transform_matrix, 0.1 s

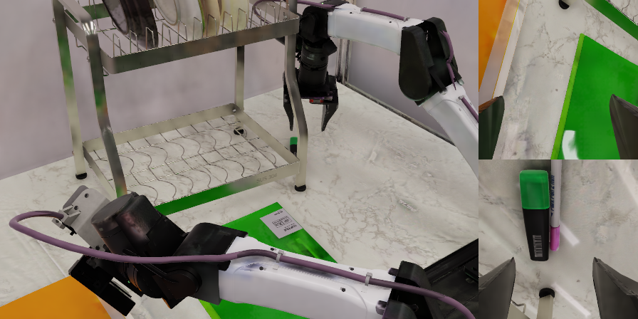R 495 -236 82, 20 -10 -97, -60 -80 -4, 62. L 217 319 170, 89 -11 -44, 15 -84 53, 84. Camera -481 626 826, 69 -48 -54, -57 -82 0
right matrix: 0.774 -0.600 0.200 0.495 -0.594 -0.798 -0.097 -0.236 0.218 -0.044 -0.975 0.082; gripper: 0.062
left matrix: 0.430 0.154 0.890 0.217 0.535 -0.837 -0.114 0.319 0.727 0.525 -0.442 0.170; gripper: 0.084

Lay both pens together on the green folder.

right matrix: 0.781 -0.591 0.202 0.496 -0.584 -0.806 -0.099 -0.237 0.222 -0.040 -0.974 0.080; gripper: 0.064
left matrix: 0.431 0.154 0.889 0.216 0.535 -0.837 -0.115 0.319 0.726 0.526 -0.443 0.170
